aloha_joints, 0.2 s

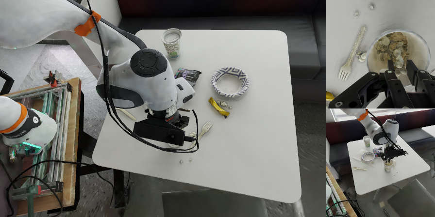R joints -2 21 -9 -126 7 147 -84, 544 -114 112, 0 0 -100, -92 40 0, 25. Camera 587 -370 733, -8 47 -88, 97 -14 -17
[-0.038, 0.359, -0.160, -2.197, 0.125, 2.562, -1.470, 0.28]

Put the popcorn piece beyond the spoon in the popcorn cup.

[-0.057, 0.379, -0.150, -2.182, 0.135, 2.562, -1.513, 0.28]
